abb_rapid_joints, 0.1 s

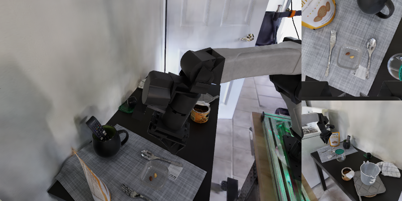R joints 31 126 125 -71 7 19, 393 229 166, 32 5 -95, 18 -98 1, 26. Camera 317 551 558, 34 -75 -57, -92 -39 -3
MoveAbsJ [30.9,125.8,124.5,-71.2,6.8,19.2], vmax, fine, tool0;
g_MoveTo 26.5;

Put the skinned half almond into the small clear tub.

MoveAbsJ [31.1,124.0,123.3,-70.5,7.4,20.2], vmax, fine, tool0;
g_MoveTo 26.1;
